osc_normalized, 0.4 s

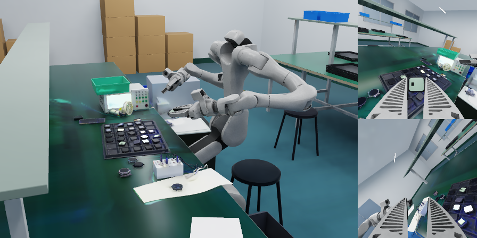R 348 -137 271, 60 80 -2, 52 -40 -75, 51. L 406 156 229, 60 -75 -28, -72 -66 21, 40. Camera 953 1751 806, -32 -88 -34, -94 34 0

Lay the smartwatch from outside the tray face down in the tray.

[0.150, 0.214, 0.068, 0.483, 0.329, 0.300, 0.16, 0.085, -0.383, 0.186, -0.127, -0.257, -0.331, 0.55]
